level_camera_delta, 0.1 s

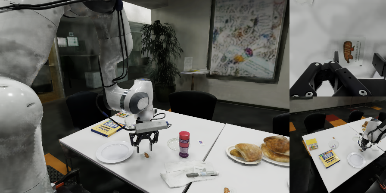R -18 476 709, -2 100 -2, -97 -2 -25, 62. Camera 509, -1 28 96, 100 3 0

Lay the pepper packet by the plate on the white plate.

R504514500500500499499
